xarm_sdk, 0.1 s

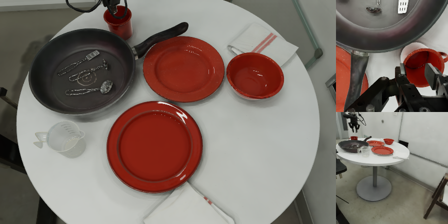R 572 258 155, -2 4 -100, -53 85 4, 35. Camera 694 -344 640, 4 45 -89, 100 -7 1
arm.set_servo_cartesian([571.9, 257.5, 154.8, 177.4, 0.5, -148.0])
arm.set_gripper_position(332)

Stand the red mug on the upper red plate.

arm.set_servo_cartesian([588.6, 262.8, 144.0, 177.5, 0.0, -147.8])
arm.set_gripper_position(329)
